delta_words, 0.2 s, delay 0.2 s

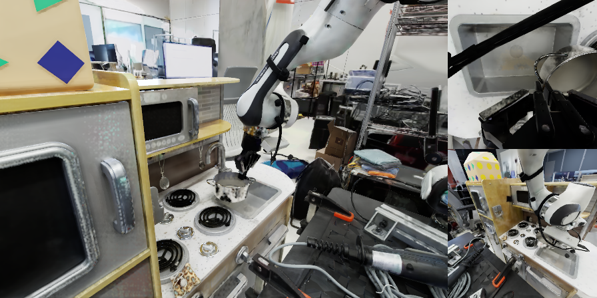R 81 381 712, -18 98 0, -64 -12 -76, 6. Camera 539, 1 36 93, 100 -3 0

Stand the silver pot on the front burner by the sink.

R left 27 up 15 near 63 tipnear 1 cw 1 tipright 1 close 6
